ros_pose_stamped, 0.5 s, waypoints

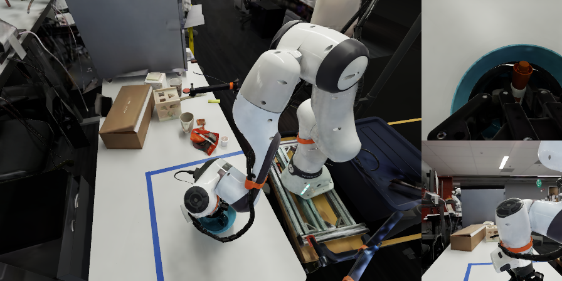R 387 50 82, -22 -38 -90, -87 49 1, 18. Camera 469 434 899, -11 -66 -74, -99 17 0
pose: {position: {x: 0.3872, y: 0.0497, z: 0.0820}, orientation: {x: 0.494, y: -0.839, z: 0.112, w: 0.197}}
gripper: {position: 0.0176}

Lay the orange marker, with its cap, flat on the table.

pose: {position: {x: 0.3850, y: 0.0461, z: 0.1104}, orientation: {x: 0.494, y: -0.839, z: 0.112, w: 0.197}}
gripper: {position: 0.0002}
